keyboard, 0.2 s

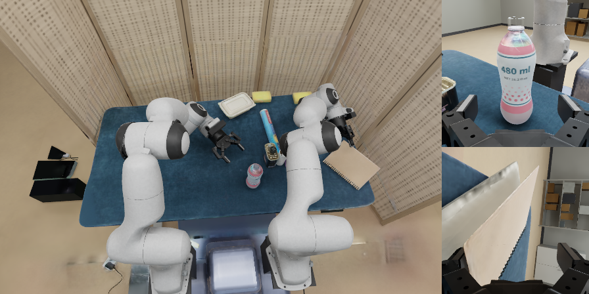R 601 1089 629, 28 40 -87, 13 -92 -38, 85. L 45 1022 552, 68 26 -69, -72 1 -70, 85. Camera 1159, -2 86 51, 100 3 0

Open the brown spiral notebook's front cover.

R> r1 w2 l1 x1
